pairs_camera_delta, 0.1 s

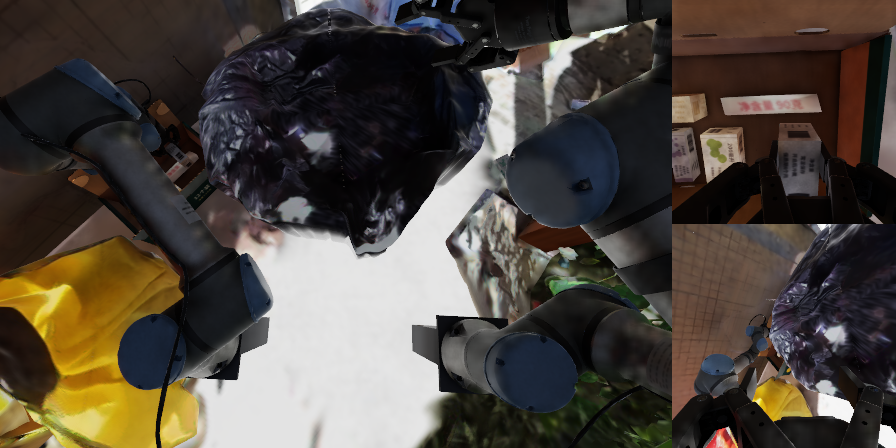R 107 -243 399, -63 -21 75, 72 23 66, 82. L -621 -281 1162, 2 25 97, 66 -73 17, 39. Camera 1183, -2 -28 -96

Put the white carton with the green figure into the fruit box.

R: position x=+0 y=+0 z=+0 rotation rx=+0.0 ry=+0.1 rz=+0.0 grip=-1 | L: position x=+4 y=+63 z=+65 rotation rx=-1.3 ry=-0.9 rz=-1.1 grip=-1
